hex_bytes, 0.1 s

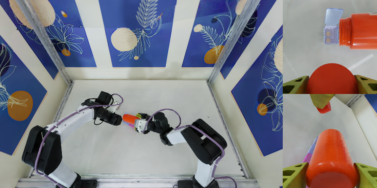R -39 768 410, -83 32 46, 18 -63 76, 52. L -164 756 409, 31 92 23, 88 -18 -44, 50. Camera 860, -1 78 63, 100 1 0

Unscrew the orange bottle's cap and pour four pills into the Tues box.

8008008008017F46AB8C1800800800800800800952
